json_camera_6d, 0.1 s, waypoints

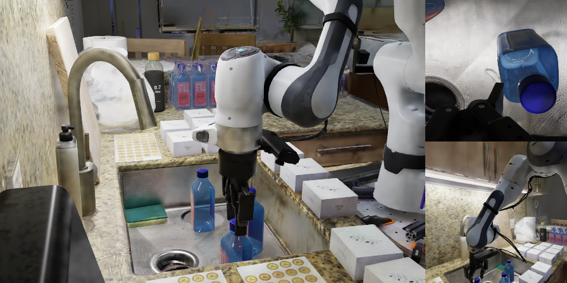R 48 166 916, 0 95 32, 22 31 -92, 55. Camera 459, 0 -95 -32
{"arm": {"position": [0.048, 0.166, 0.916], "rotation": [0.975, -0.071, 0.211, 0.223, 0.313, -0.923], "gripper": 0.055}}

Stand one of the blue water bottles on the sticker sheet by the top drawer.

{"arm": {"position": [0.048, 0.165, 0.916], "rotation": [0.973, -0.075, 0.216, 0.229, 0.312, -0.922], "gripper": 0.010}}
